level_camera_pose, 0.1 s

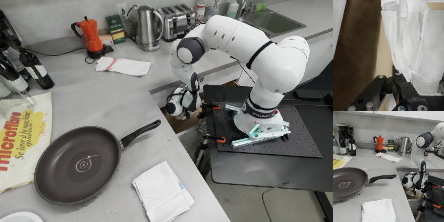R 160 1005 825, 40 74 54, 48 33 -81, 38. Camera 1100, 0 77 64, 100 0 0
R540751456540574554548533419038

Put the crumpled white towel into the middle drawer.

R543754458544571555549532419000
